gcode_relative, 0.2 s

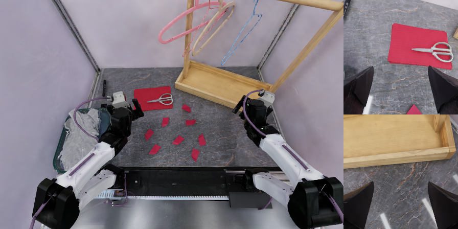R 330 -319 156, 83 -34 -45, -44 -88 -15, 84. L 323 262 180, 95 15 -27, 19 -97 15, 84. Camera -99 27 857, 49 4 -87, 3 -100 -3

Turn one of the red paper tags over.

T1 G91 G1 X-1.2 Y7.0 Z4.1 A0.0 B-0.4 C3.2 S62.5
T2 G91 G1 X-0.1 Y0.2 Z2.3
